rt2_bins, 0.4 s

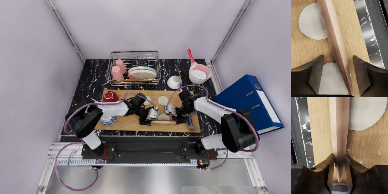R 171 -185 38, -13 46 -88, 99 0 -15, 20. L 177 -17 42, -20 -75 -63, -96 28 -3, 56. Camera -121 11 854, 51 1 -86, 0 -100 -1

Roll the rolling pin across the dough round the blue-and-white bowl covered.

0 128 129 128 129 128 128 151 135 128 127 130 124 137 92
